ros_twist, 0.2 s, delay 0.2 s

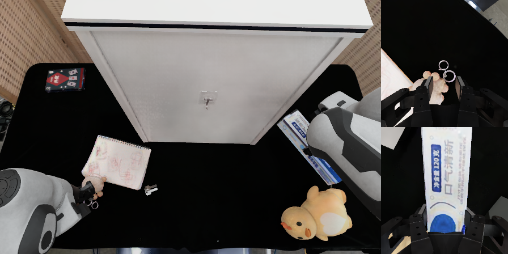R 576 -371 155, 2 2 -100, 61 -80 0, 49. L 366 317 76, 0 0 -100, -68 73 0, 36. Camera 351 -9 800, 37 2 -93, 8 -100 1

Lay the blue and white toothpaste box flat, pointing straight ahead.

right_twist: {linear: {x: -0.107, y: 0.067, z: 0.000}, angular: {x: 0.01, y: -0.01, z: -0.15}}
right_gripper: {position: 0.009}
left_twist: {linear: {x: 0.000, y: 0.000, z: 0.000}, angular: {x: 0.00, y: 0.00, z: 0.00}}
left_gripper: {position: 0.035}
